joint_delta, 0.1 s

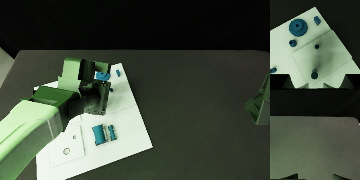R joints 0 73 72 -42 0 0, 336 -253 232, 73 -1 -68, -1 -100 1, 74. L joints -12 102 72 -29 1 0, 398 166 76, 50 -11 -86, -21 -98 1, 31. Camera 201 32 567, 47 3 -88, 1 -100 -2

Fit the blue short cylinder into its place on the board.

L501512501509499500499
